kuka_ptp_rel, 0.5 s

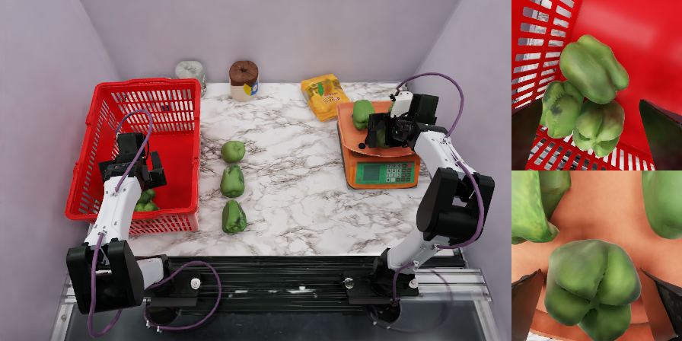R joints -13 96 68 -20 -13 -14, 425 -365 129, 68 9 -73, 12 -99 -1, 103. L joints 8 69 48 -37 -19 -7, 258 396 124, 44 39 -81, 40 -89 -22, 103. Camera -159 45 959, 49 0 -87, 0 -100 0

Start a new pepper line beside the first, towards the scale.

R: PTP_REL {A1 -0.07, A2 0.03, A3 -0.09, A4 0.13, A5 -0.16, A6 0.03}
R: GRIP(50.3)
L: GRIP(103.6)
